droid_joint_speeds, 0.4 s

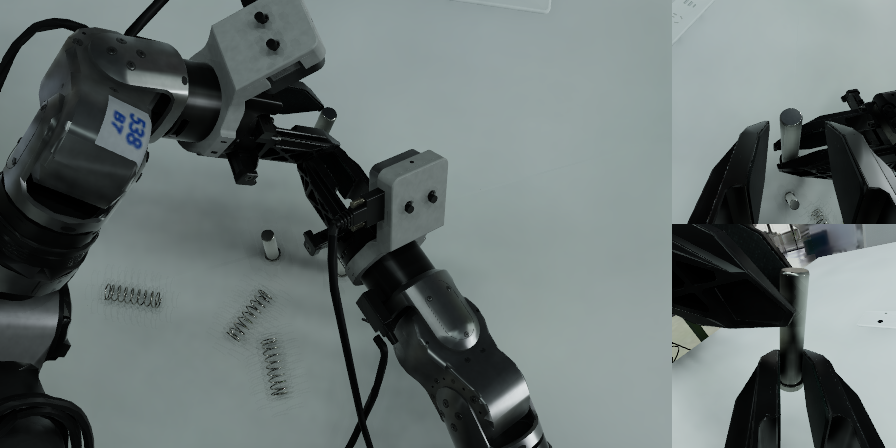R joints -30 -2 24 -11 34 24 -2, 337 68 167, 74 67 -2, 63 -70 -35, 12. L joints -74 46 -21 -3 -17 83 -63, 341 64 208, 31 -66 -69, -86 -50 9, 31. Camera 104 10 705, 32 5 -95, 17 -99 0

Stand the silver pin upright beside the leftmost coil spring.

[-0.10, -0.20, 0.24, 0.01, -0.44, -0.13, 0.00, 1.00, -0.13, 0.08, -0.27, -0.05, 0.03, -0.03, -0.06, 0.60]
